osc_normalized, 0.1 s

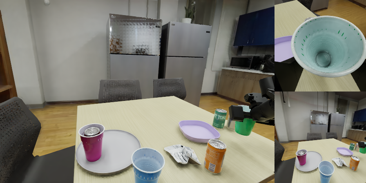R 314 -244 131, 60 -47 -64, -61 -79 1, 74. Camera 19 425 393, 88 -39 -26, -40 -92 3

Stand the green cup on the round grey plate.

[0.035, 0.014, 0.006, 0.000, 0.000, 0.031, -0.69]
